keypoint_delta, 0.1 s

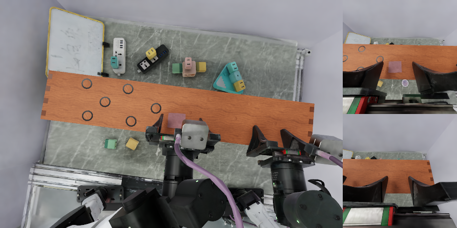R 243 445 -9, 10 36 93, 99 -2 -10, 66. L 27 448 17, 9 35 93, 99 1 -10, 91. Camera 853, 1 100 7, 100 -1 0

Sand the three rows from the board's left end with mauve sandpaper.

R502497498495497501504498499 L499503500503502501494500500
